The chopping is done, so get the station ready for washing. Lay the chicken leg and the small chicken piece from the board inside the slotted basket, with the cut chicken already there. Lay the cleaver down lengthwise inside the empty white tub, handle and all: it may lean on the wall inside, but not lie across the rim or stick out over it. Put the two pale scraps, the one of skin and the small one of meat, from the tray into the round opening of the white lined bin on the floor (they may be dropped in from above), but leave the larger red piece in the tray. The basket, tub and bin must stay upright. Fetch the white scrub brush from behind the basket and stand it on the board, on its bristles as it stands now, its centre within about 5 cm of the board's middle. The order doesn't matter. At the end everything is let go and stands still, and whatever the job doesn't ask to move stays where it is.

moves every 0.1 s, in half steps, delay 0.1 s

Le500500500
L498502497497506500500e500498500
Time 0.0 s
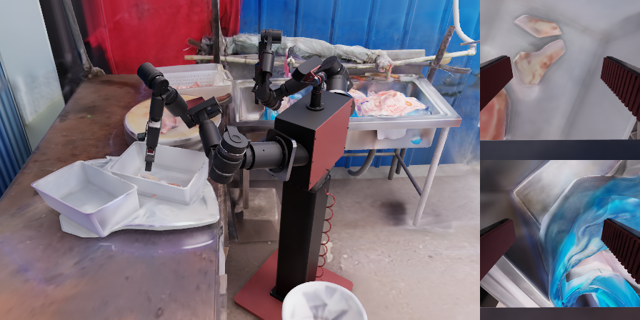C534 R530759768500600498557502582087e529721711 L411730582476595517496481598087e453699617

R502500503 L498506494496514501500e501494502
L497508492496520501500e502492503
L496510491496524501500e502488503
L497512490493528500500e504486502
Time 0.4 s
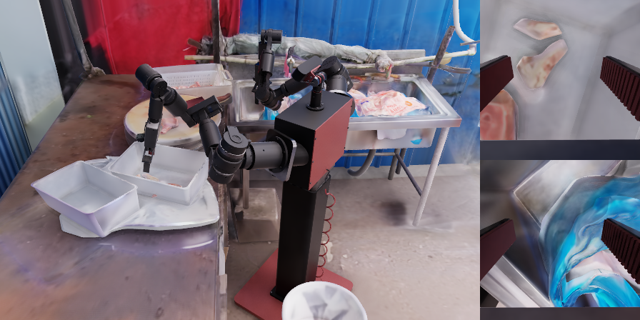C534 R530759768500600498557502582087e529721711 L410732581477596517511485598087e453698618

L499516488493532500500e505484504
L498518487493538500500e505482504
L499518488493540500500e505480504
L500520487493542500500e508480504
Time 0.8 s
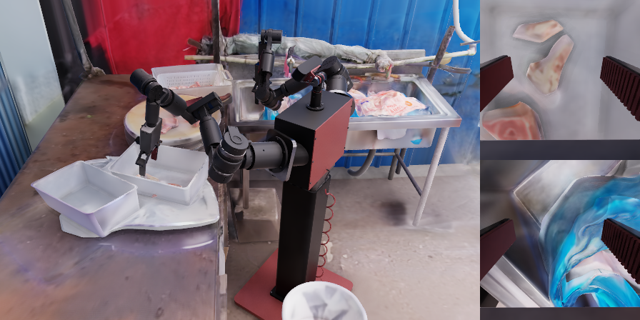C534 R530759768500600498557502582087e529721711 L410735578481597518539491592087e455694619

L503522488493544500500e509480506
L504522489493544500500e511480504
L504522489493544500500e511482504
L506522491493542500500e511482504
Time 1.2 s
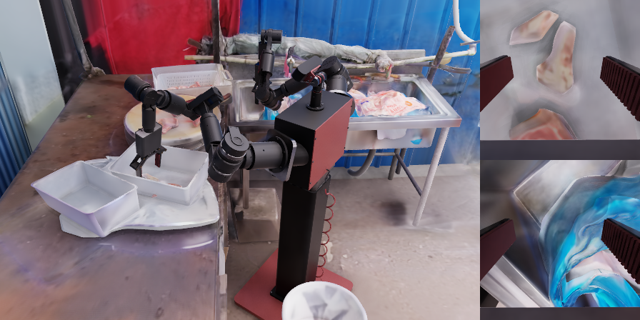C534 R530759768500600498557502582087e529721711 L411739576486597518564496576087e456690619

L507522492493540500500e511482504
L507520492494540499500e510484503
L507518492494536499500e506484501
L508516494497530500500e507486502
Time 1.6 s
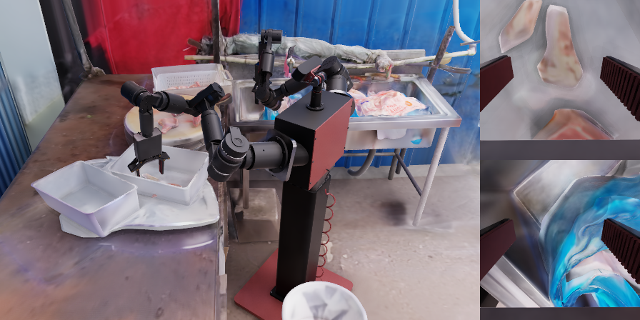C534 R530759768500600498557502582087e529721711 L412744574491598517586499550087e458687620

L506512495497524500500e506488501
L503508498497516500500e504492502
L502506499497510500500e503496500
Le500498500
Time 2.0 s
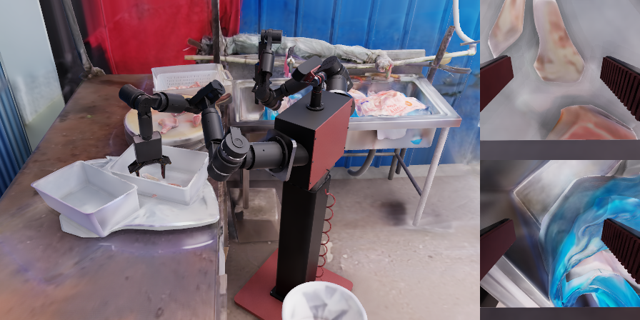C534 R530759768500600498557502582087e529721711 L413746573493598516592500539087e459685620

hold
hold
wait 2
L499502498500500500485
L500504500502500499485
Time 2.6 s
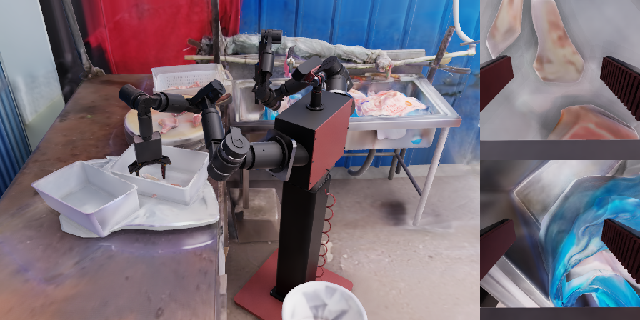C534 R530759768500600498557502582087e529721711 L413746573493598516592500538086e459685620

L500504500502500499488e475540493
L500504500e470554493
L499506496
L500506497
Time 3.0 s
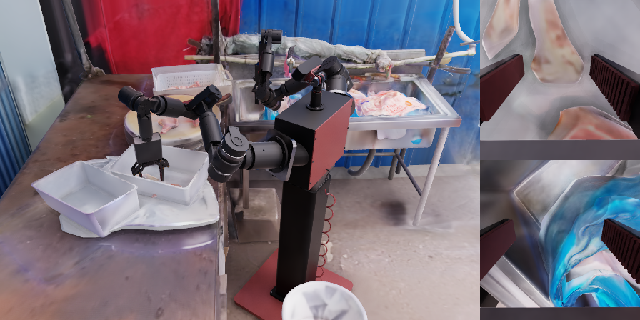C534 R530759768500600498557502582087e529721711 L414747573494598517592499538070e455691619

L499506498e478544491
L499506498e473554487
L499506496
L500506497
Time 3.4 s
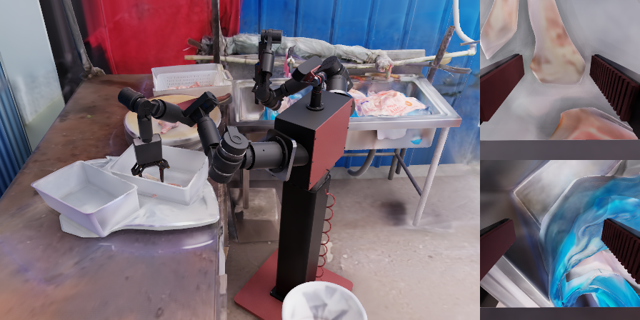C534 R530759768500600498557502582087e529721711 L414748573494598517592499538070e452698618

L500506500e491524494
L500504500e488528491
L500500500
hold
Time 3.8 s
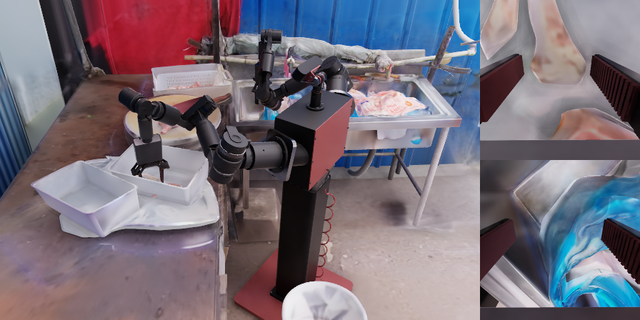C534 R530759768500600498557502582087e529721711 L413748573494598517593500538070e450701617

hold
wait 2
L500496500
L500496500500500500460
L500498500500500500460
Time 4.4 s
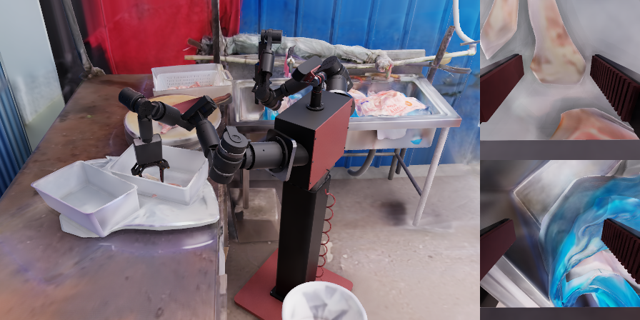C534 R530759768500600498557502582087e529721711 L413748573494598517593499538066e450701617

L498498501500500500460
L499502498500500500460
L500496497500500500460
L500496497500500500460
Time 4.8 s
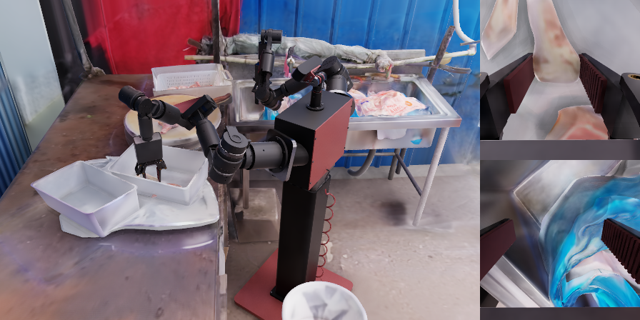C534 R530759768500600498557502582087e529721711 L414747573494598517593499538046e450699617

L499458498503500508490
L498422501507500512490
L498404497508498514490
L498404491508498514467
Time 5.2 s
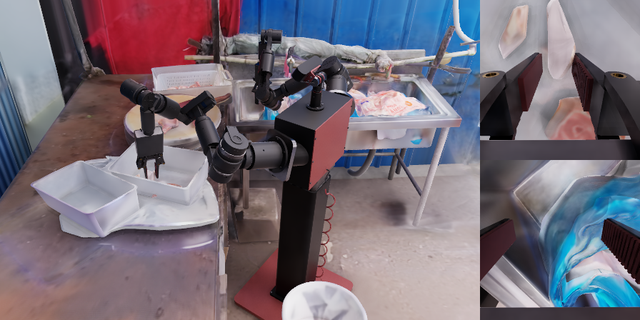C534 R530759768500600498557502582087e529721711 L414737573489598519593503537023e449692616

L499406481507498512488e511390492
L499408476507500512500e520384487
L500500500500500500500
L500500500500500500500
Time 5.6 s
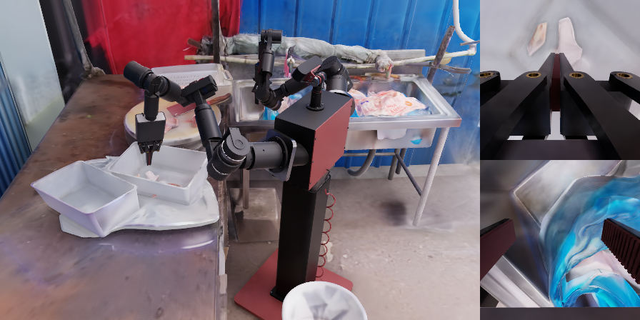C534 R530759768500600498557502582087e529721711 L414721570481596523592509538000e449674614

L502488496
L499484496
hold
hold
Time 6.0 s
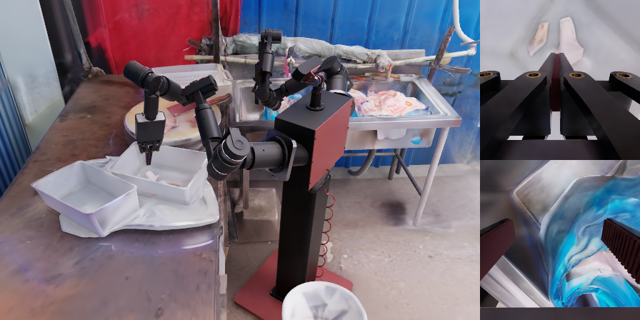C534 R530759768500600498557502582087e529721711 L413720569481596523592509538000e450673614

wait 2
L500500500500500500540
L500500500500500500540
L500500500500500500540
L500500500500500500527
L500500500500500500513
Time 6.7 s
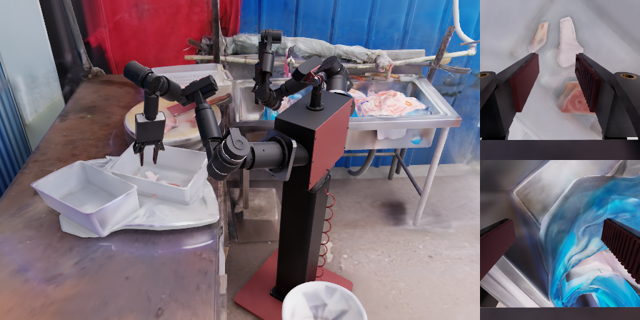C534 R530759768500600498557502582087e529721711 L413720569481596523592509538043e450673614

L500500500500500500506
hold
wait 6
L496512508499500498500e510508507
L487546527497500492500e532526523
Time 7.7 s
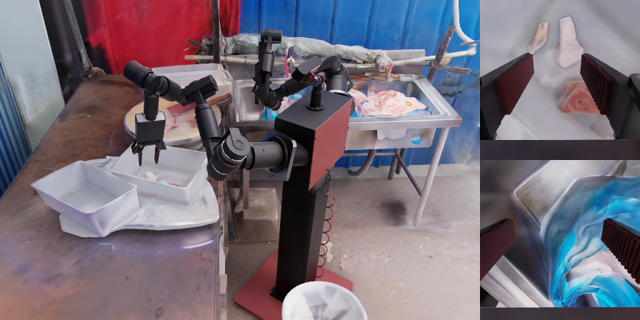C534 R530759768500600498557502582087e529721711 L413721570482596522592509538051e452675615

L482586550492502486500e557546537
L489612566491502484500e575558541
L498612564491502484500e572556534
L504580546494502489500e550538520
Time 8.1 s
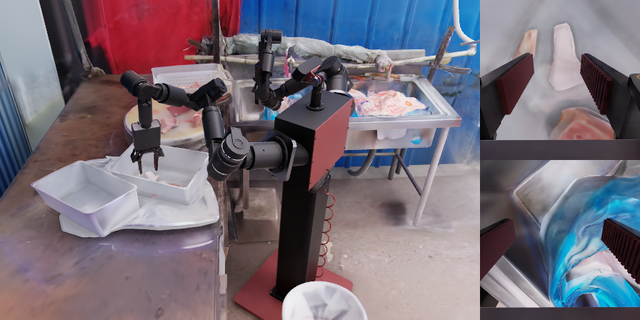C534 R530759768500600498557502582087e529721711 L410741581491598517592501539051e461682621

L504534522e523516508
L501508504
hold
hold
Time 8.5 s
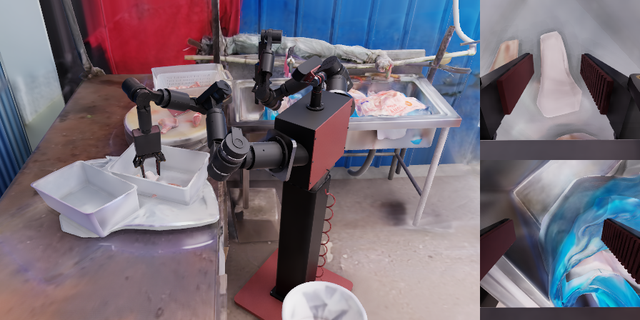C534 R530759768500600498557502582087e529721711 L411745583494598516592500538051e465687622

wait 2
L500504500
L500506500e479540495
L500506500e472552493
L499506496
L500506497
L500504500e480540493
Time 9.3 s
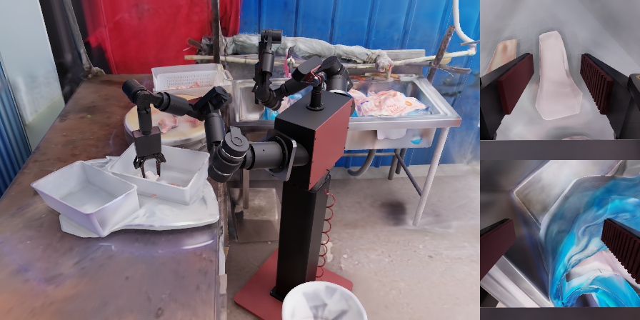C534 R530759768500600498557502582087e529721711 L411747583494598516592500539051e462694622

L500504500e472550489
L499508496
L500500500
L500500500
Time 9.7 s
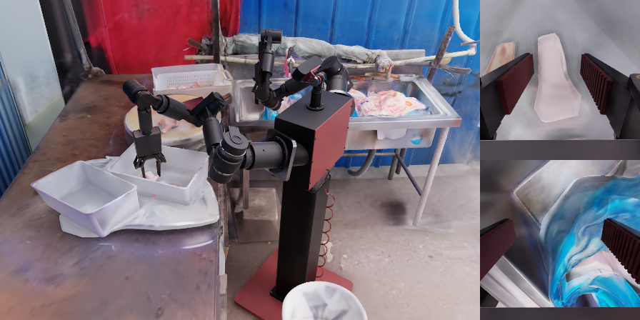C534 R530759768500600498557502582087e529721711 L411747584493598517592500538051e459699620

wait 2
L500498500
L500496500
L499498498500500500460e485516493
L500500500500500500460e485518493
L499500498500500500460
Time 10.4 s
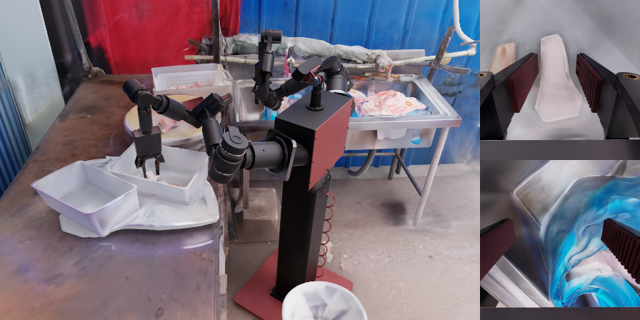C534 R530759768500600498557502582087e529721711 L411746584493598517592500538037e458700620

L499500498500500500468
L500500497500500500468
L502502499500500500468
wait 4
L499462498502500506490
L497422500506500511490
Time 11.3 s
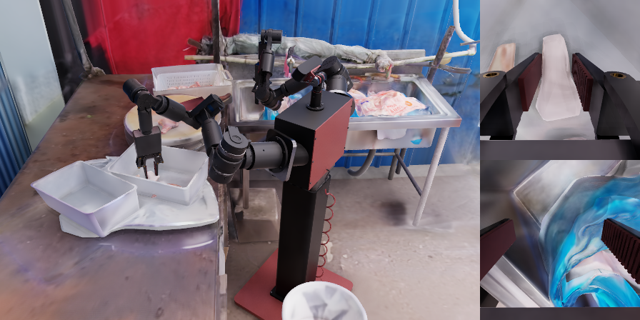C534 R530759768500600498557502582087e529721711 L411746584493598517592500538032e457700620

L498404497510498513490
L500404493510498513490
L498406484508498514490
L498406477507500512490
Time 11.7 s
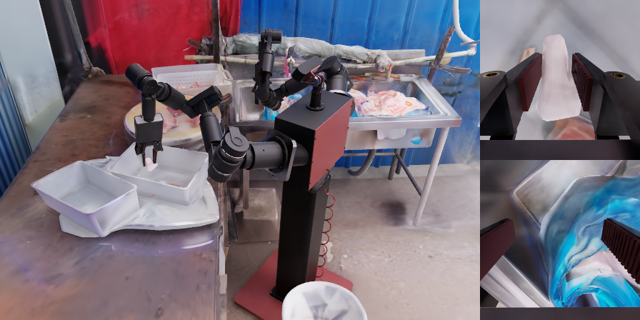C534 R530759768500600498557502582087e529721711 L411728582484596522592507538032e455686618

L500408470508500511490e507392482
L501410467508498511490e519386479
L501444484506500508490
L500480497
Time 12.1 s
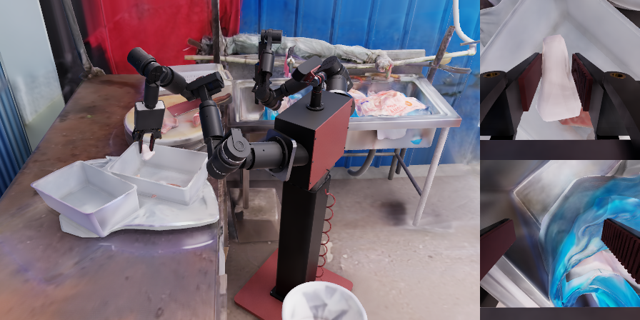C534 R530759768500600498557502582087e529721711 L411710577476594526591512539032e455669615

hold
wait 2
L498496494500496500490e498496497
L490480480502486503490e493482490
L482460459508474507490e487462480
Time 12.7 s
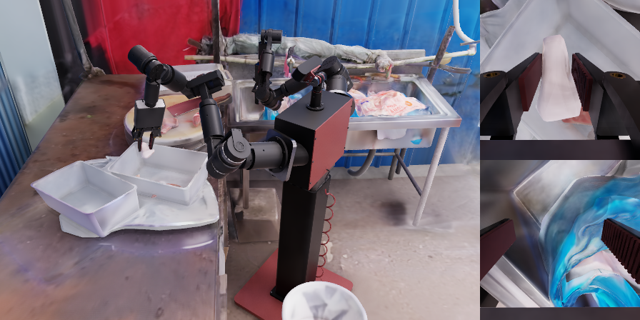C534 R530759768500600498557502582087e529721711 L410709576475593527590513541032e455665614

L477442435512460509490e482444466
L477430408516448511490e478430454
L483422383520438513490e479418441
L494422360524426512490e478412427
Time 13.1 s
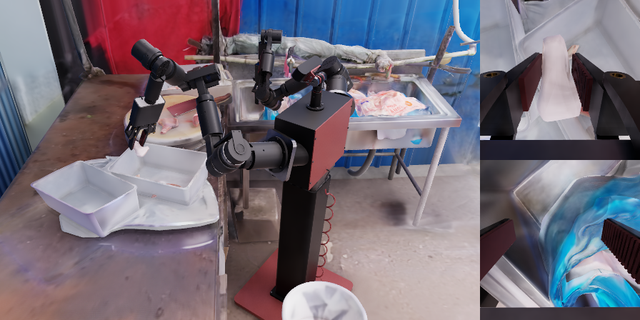C534 R530759768500600498557502582087e529721711 L406696561461589524572513568032e452654606

L510430338529418509490e477410412
L530444321534412505490e477408398
L555464312536408501490e480414385
L579488310539406496490e480424375
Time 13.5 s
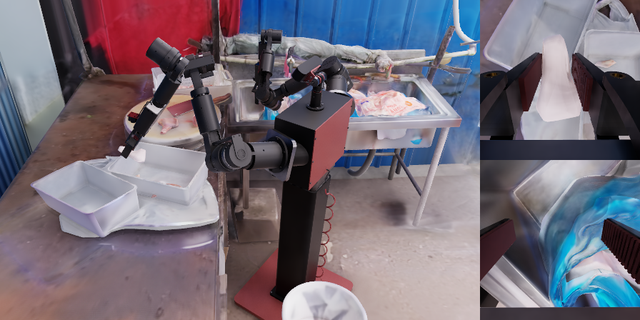C534 R530759768500600498557502582087e529721711 L409683527445582513518497598032e447636588

L601514316541404492490e481434367
L622538328542402486490e483448363
L638556346540404480490e483464363
L648568371539410476490e485478365
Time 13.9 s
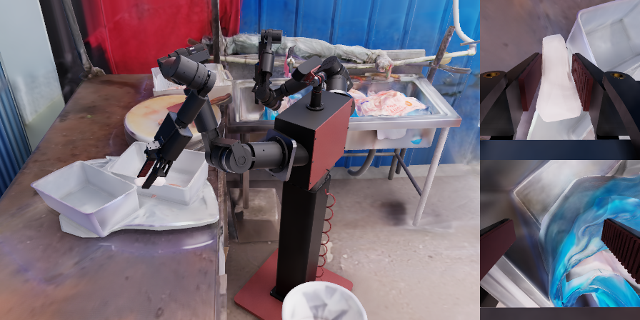C534 R530759768500600498557502582087e529721711 L434688487449586496442469575032e443624559

L656574398536416471490e485490369
L655572420532422469490e485504382
L650564441528428467490e486512393
L639556459522438466490e486518406
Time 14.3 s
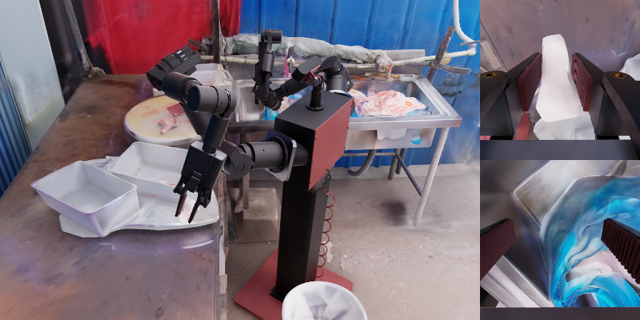C534 R530759768500600498557502582087e529721711 L462701470469595493408472527032e441622537

L623544471519448469490e486522421
L605532480514458472490e487524432
L583522488511468474490e488522450
L560512493507476480490e491518467
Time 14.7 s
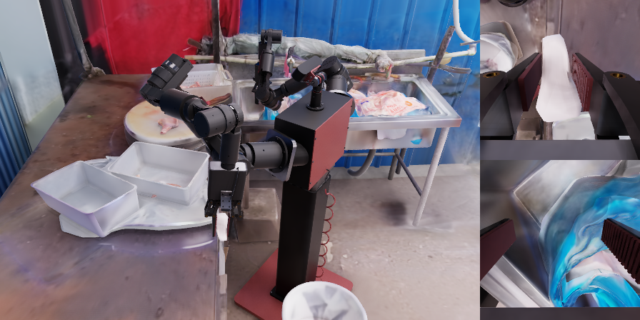C534 R530759768500600498557502582087e529721711 L486709464492600498401491489032e438626522

L535506497504488489490e494510482
L514502499e498504491
hold
hold
